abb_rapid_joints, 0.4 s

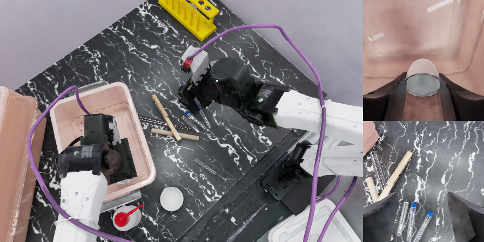R joints 15 75 39 5 -1 0, 363 -205 131, 82 23 -52, 27 -96 0, 67. L joints -35 114 93 -61 0 -12, 304 80 84, 11 -8 -99, -40 -92 3, 43. Camera 152 6 776, 23 -20 -95, -66 -76 1
T_ROB_R: MoveAbsJ [14.7,74.5,39.1,4.7,-0.8,0.3], vmax, fine, tool0;
T_ROB_R: g_MoveTo 67.4;
T_ROB_L: MoveAbsJ [-35.5,114.3,92.8,-60.7,-0.1,-12.2], vmax, fine, tool0;
T_ROB_L: g_MoveTo 43.2;

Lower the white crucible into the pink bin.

T_ROB_R: g_MoveTo 67.3;
T_ROB_L: MoveAbsJ [-37.0,115.7,88.2,-53.4,-2.9,-16.0], vmax, fine, tool0;
T_ROB_L: g_MoveTo 36.3;
